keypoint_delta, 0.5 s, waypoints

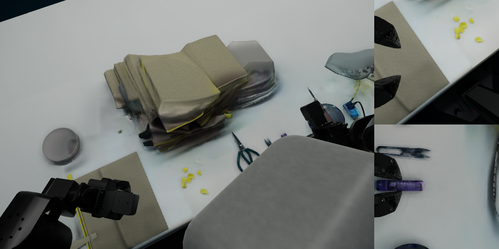R 391 841 224, -11 97 23, 90 0 44, 20. L -187 740 19, 25 97 -4, -16 0 -99, 49. Camera 860, 0 94 34, 100 0 0

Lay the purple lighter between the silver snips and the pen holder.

R501502499484501491516501507 L500500501498500493502500502
